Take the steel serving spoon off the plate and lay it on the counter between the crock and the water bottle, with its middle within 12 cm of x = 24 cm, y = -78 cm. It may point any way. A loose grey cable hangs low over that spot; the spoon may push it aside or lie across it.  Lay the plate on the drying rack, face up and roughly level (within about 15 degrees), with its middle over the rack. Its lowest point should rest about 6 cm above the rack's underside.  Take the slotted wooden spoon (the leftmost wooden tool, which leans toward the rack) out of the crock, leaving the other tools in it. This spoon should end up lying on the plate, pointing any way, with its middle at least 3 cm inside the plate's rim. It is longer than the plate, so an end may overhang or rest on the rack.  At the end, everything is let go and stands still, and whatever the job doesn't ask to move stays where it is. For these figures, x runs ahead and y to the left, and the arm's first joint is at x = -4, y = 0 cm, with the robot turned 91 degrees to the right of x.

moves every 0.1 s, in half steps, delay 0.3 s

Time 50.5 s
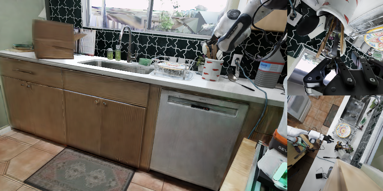C521 R628501555514547587412545490036e619450392

hold
R505516525
R510530552
R511528554
R515528560
R509528560
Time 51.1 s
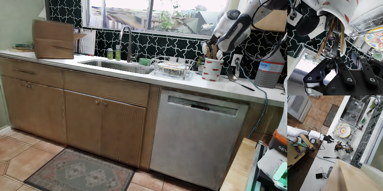C521 R628502556514547587412546490036e619451394

R505528559
R502522547
R503520543
R501516536
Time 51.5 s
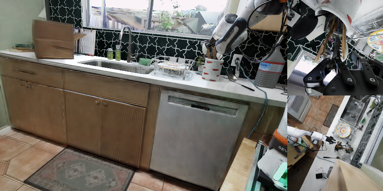C521 R630506563515548587412546490036e620454400

R502516534
R502516531
R502516529
R503516527
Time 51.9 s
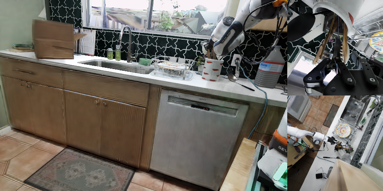C521 R631508569515548587412546490036e620457406

R501516526
R501514524
R499512520
R500510514
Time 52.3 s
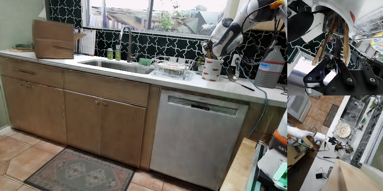C521 R631510571515547587412546490036e621459409

R499510510
R499510508
R499510508
R499510508
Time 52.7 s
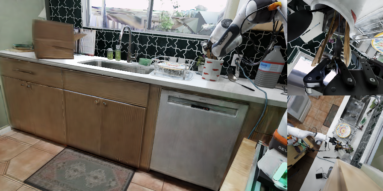C521 R632510573515547587412546490036e621460410

R499508506
R499506504
hold
hold
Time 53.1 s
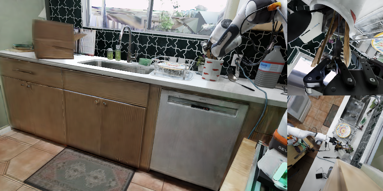C521 R632511574515547587412546490036e621460411

hold
hold
hold
hold
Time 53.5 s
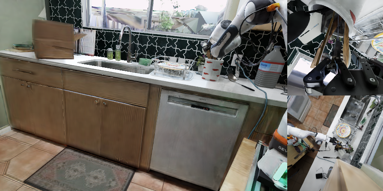C521 R632512574515547587411545490036e621461411

R500500500500500500463
R500500500500500500463
R500500500500500500466
R500500500500500500477
R500500500500500500487
R498500498500500502493
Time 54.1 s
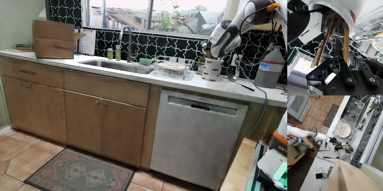C521 R632512574515547587411545490018e621461411

R496502498500500502493
R496502498500500502493
hold
hold
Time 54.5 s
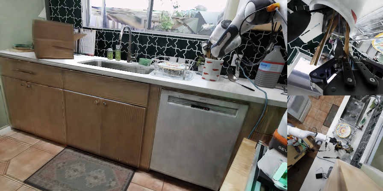C521 R632511574515547587412546490006e621461411

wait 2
R492490499
R486478498
R480464499
R474452499502500500493
R468440500
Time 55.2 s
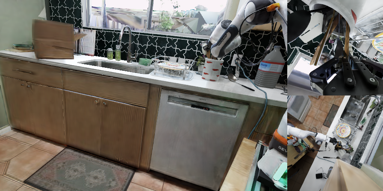C521 R632511574515547587411545490006e621461411

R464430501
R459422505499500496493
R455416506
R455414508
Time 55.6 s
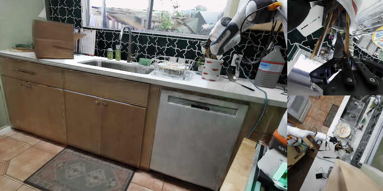C521 R629506575514545588411545490006e621460410

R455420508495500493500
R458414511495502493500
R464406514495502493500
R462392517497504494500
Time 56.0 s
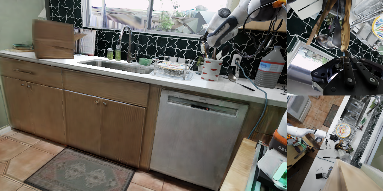C521 R621493577513544589411545490000e621459409

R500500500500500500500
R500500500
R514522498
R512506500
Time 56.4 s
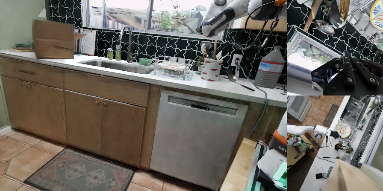C521 R612480578512545589412545489000e621458408

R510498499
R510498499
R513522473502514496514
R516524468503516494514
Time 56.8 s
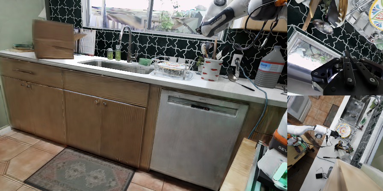C521 R612482578511545588411545488000e620458408

R517546444505524493512
R513540447505520495500
R524558439507528493512
R535574434507534491512
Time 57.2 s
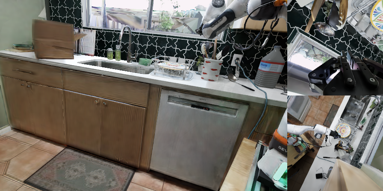C521 R613484576517544588412547493013e618458406

R542580441509534491518
R544576453509534491509
R540554469509528491508
R539534481509524491500
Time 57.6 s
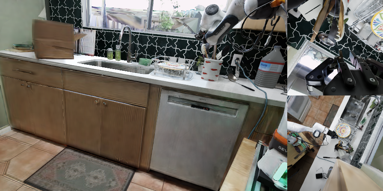C521 R615494567529542586413550505026e610457400

R532510488509518491500
R525496491507512491500
R519484492507510493500
R517478492507508495500
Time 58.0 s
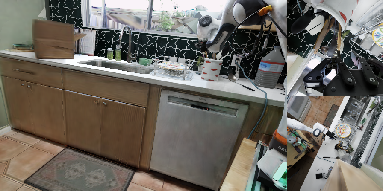C521 R618506563539540583415551515035e601461398

R515476492504506497500
R513476492504506497500
R511476493504504497500
R511478493504504497500
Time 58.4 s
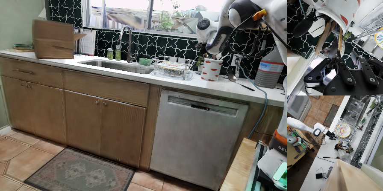C521 R620508563542538582417552518035e598463398

R509482493502504496500
R505488495
R501496496
hold
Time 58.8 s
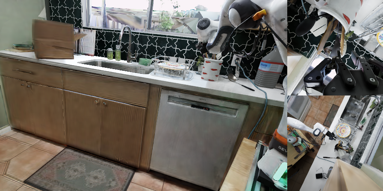C521 R621506562543537582417553520035e597463398

hold
hold
hold
R515512524499500504500
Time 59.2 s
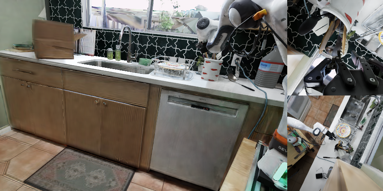C521 R621505562545536582418554521035e597463397

R526522548499502508500
R531526558499502508500
R530524568499500508500
R524518568
R516518565
R509516556
R506516551
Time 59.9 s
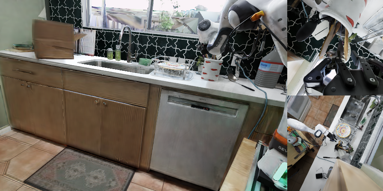C521 R627509567545539580417550523035e600464403

R502516547
R503516543
R503516541
R505518541
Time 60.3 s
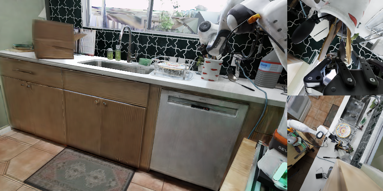C521 R629510572546539580416550524035e602466408

R505518541
R505518539
R502516534
R498514530
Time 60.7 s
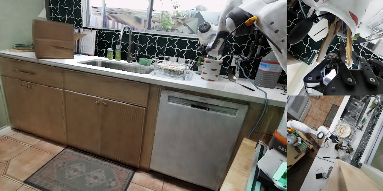C521 R631511575546539580416550524035e603468411

R497514526
R495512524
R497514522
R497514522
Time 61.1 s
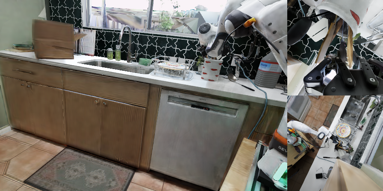C521 R631511576546538580417550524035e603470413

R500512518
R500508514
R499504508
hold
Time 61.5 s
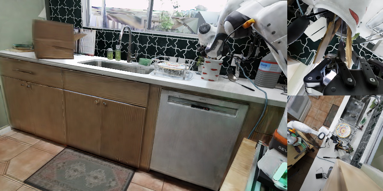C521 R631512578545539581416550522035e604470414

R498498498
R499496496
R501498496
R501498496
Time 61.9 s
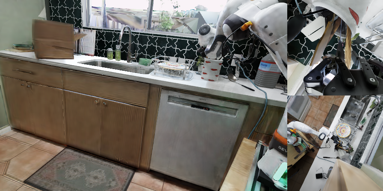C521 R631513580544538581416551521035e604472415

R501500496
R501500496
R501500496
R501500496
R501500496
R501500496
R501500496
R501500496
R501500496
R501500496
R501500496
R501502496
R501502496
R501504496
R501502496
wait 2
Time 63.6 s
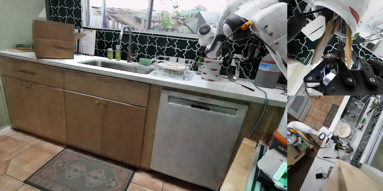C521 R631513580544538581416550521035e604472415

hold
hold
hold
R496500499
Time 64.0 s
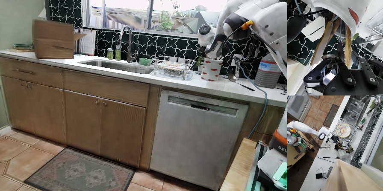C521 R631513579544539581416550521035e604472415

R492502497
R492502497500502500464
R496502498500502500464
R500500498500502500468
R502500500502502500478
R504498501502502500488
R496504499500502502494
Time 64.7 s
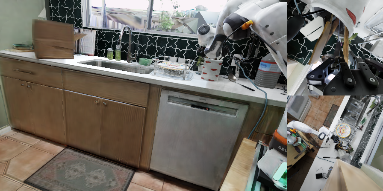C521 R629514579543539581416550521021e603472415

R496504501500502502494
R496504501500502502494
R496502501
R498502502
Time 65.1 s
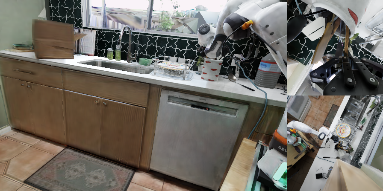C521 R630513579544539581416551521005e603471414

R498502502
hold
R494492501502500500495
R490482499504498501495
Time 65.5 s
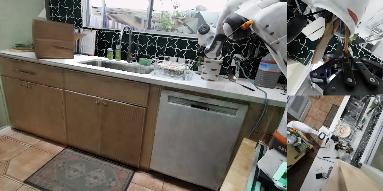C521 R630513579544539581416551521005e603471414

R484468500
R482454500506496501495
R478440501506496499495
R475430503506496499495
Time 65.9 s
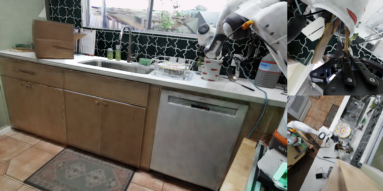C521 R630513578544539581416550522005e603471414

R483444504504496497495
R491460505503496494495
R498478504501498494494
R501486504501498494495
